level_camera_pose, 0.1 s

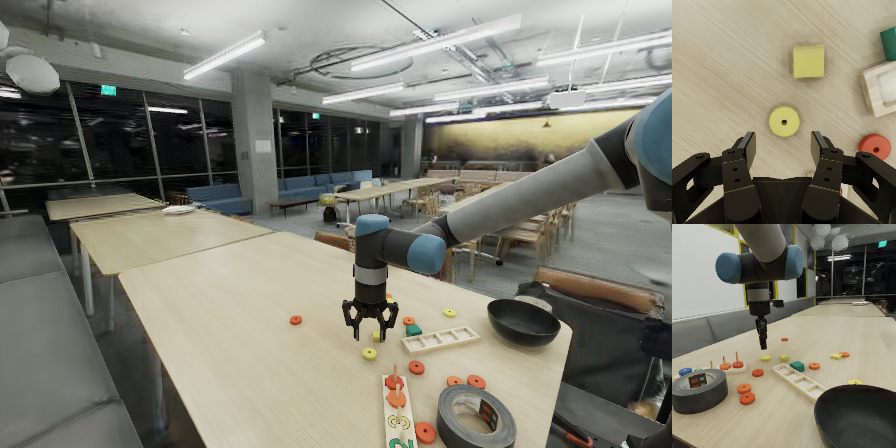R 78 443 586, 0 100 0, 99 0 -11, 50. Camera 511, 0 26 97, 100 1 0
R519611396500600500599500489050

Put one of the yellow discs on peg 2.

R519611397500600500599500489050
